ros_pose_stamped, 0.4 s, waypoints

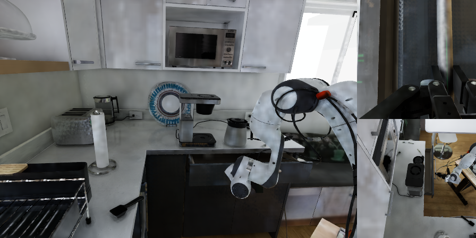R 537 -245 108, 46 -83 -32, -31 19 -93, 16. Camera 62 627 716, 76 -58 -30, -60 -80 3
pose: {position: {x: 0.5372, y: -0.2451, z: 0.1085}, orientation: {x: -0.273, y: 0.765, z: -0.576, w: 0.092}}
gripper: {position: 0.0163}

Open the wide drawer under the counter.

pose: {position: {x: 0.5117, y: -0.2296, z: 0.1086}, orientation: {x: -0.268, y: 0.775, z: -0.566, w: 0.088}}
gripper: {position: 0.0000}
